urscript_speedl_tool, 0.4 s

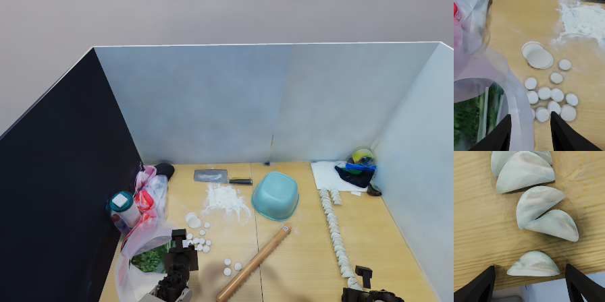R 431 913 150, 5 97 25, 98 0 -20, 65. L -151 801 292, -7 64 76, 100 0 9, 35. Base. Camera 927, 0 73 68, 100 0 0

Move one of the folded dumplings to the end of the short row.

speedl(in_tool([0.005, 0.001, 0.000, 0.00, 0.01, -0.01]), a=5) # right
rq_move(71) # right
speedl(in_tool([0.000, 0.000, 0.000, 0.00, 0.00, 0.00]), a=5) # left
rq_move(153) # left
set_base([0.000, 0.000, 0.000])
